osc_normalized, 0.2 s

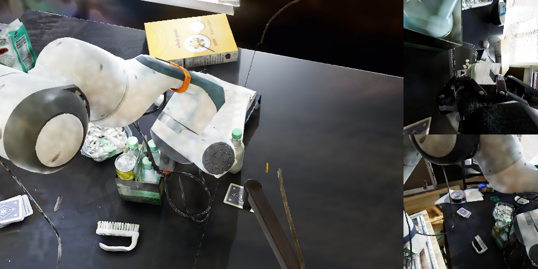R 627 -328 84, 70 21 -68, 70 -3 71, 62. Camera -89 -400 1037, 59 4 -80, 7 -100 0

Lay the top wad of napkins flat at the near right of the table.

[0.063, 0.003, 0.008, 0.005, 0.004, -0.011, -0.42]
